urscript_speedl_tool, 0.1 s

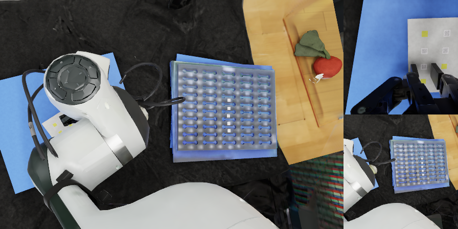R -30 687 66, 1 100 0, -81 1 -59, 21. Camera 720, 26 96 8, 97 -26 0

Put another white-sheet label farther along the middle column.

speedl(in_tool([0.001, -0.001, 0.005, 0.00, 0.00, 0.00]), a=5)
rq_move(217)
